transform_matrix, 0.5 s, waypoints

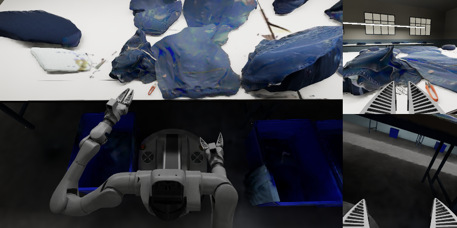R 353 -257 -163, 91 1 -41, 13 -95 27, 119. L 553 247 69, 93 -35 -9, -35 -94 -1, 22. Camera -154 -37 990, 51 3 -86, 1 -100 -3
right matrix: 0.388 0.128 0.913 0.353 0.301 -0.954 0.005 -0.257 0.871 0.273 -0.409 -0.163; gripper: 0.119
left matrix: 0.083 -0.354 0.931 0.553 -0.041 -0.935 -0.352 0.247 0.996 -0.009 -0.092 0.069; gripper: 0.022

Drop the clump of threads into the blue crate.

left matrix: 0.122 -0.328 0.937 0.505 -0.042 -0.945 -0.325 0.370 0.992 0.000 -0.129 0.049; gripper: 0.020
